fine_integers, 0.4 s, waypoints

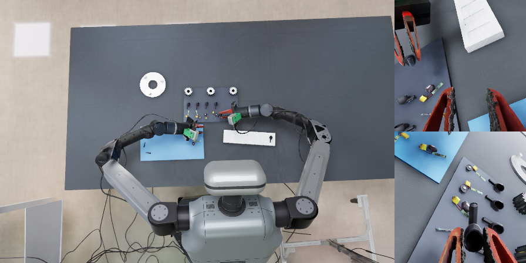R 440 -25 68, 1 91 -41, 82 23 53, 13. L 368 86 79, -2 -87 -49, -85 27 -45, 24. Camera 170 116 1482, 13 -1 -99, -4 -100 0
44034,-2513,6825,-10688,-20326,-13192,1348,36797,8597,7942,11323,-20531,11931,2397

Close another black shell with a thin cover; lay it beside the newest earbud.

46520,-3192,6288,-7846,-24864,-12315,0,35354,9820,7087,8642,-25487,10000,2460
